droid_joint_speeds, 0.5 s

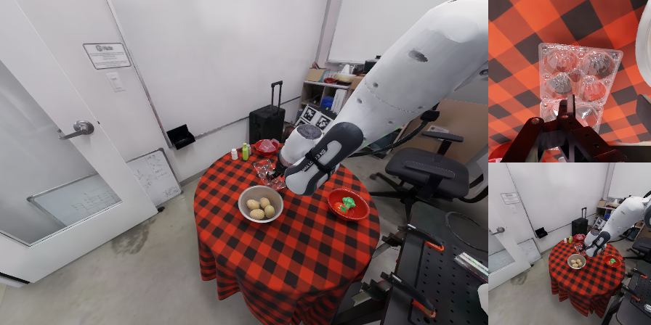R joints 17 46 -16 -116 12 182 13, 669 -20 111, 38 -14 -92, 30 95 -2, 61. Camera 364 440 643, 59 -51 -63, -68 -73 -5

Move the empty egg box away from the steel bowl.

[-0.01, 0.08, -0.02, 0.03, 0.04, 0.16, 0.04, 0.31]
